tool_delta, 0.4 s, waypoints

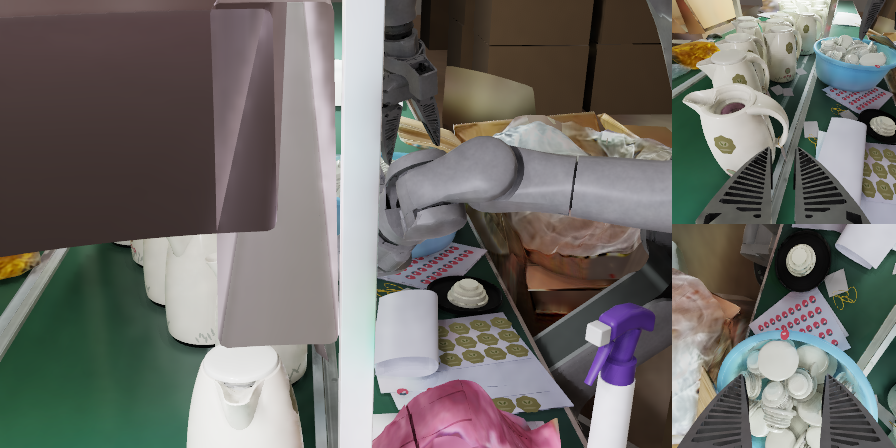R 146 478 1549, 15 96 23, -88 24 -41, 98. L 5 522 1069, -27 65 71, 94 0 35, 29. Camera 714, 0 38 93, 100 0 0

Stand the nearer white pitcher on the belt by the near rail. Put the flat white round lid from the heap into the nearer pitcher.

R500500500500500500501 L506505504494500505501
